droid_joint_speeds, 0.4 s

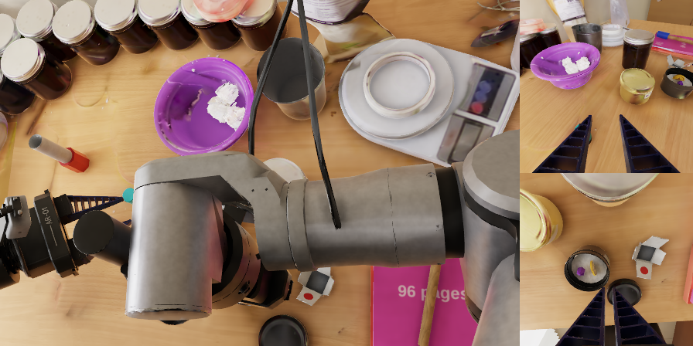R joints -64 -27 75 -113 -59 88 14, 195 -1 67, -1 4 -100, -11 -99 -4, 12. L joints -5 71 -52 -89 6 -39 59, 290 214 71, 48 -81 -35, -86 -51 0, 36. Camera 163 -205 740, 26 30 -92, 9 -95 -28

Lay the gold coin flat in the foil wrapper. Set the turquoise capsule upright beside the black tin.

[-0.20, 0.25, 0.08, 0.29, -0.11, 0.01, -0.47, 0.90, -0.21, -0.04, -0.08, 0.41, -0.08, -0.29, -0.18, 0.65]
